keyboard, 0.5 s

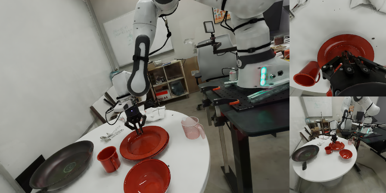R -158 406 675, 1 100 -7, 98 0 20, 11. Camera 455, -10 30 95, 95 31 0

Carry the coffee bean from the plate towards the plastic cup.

> d70 r43 s23 i1 e4 x10
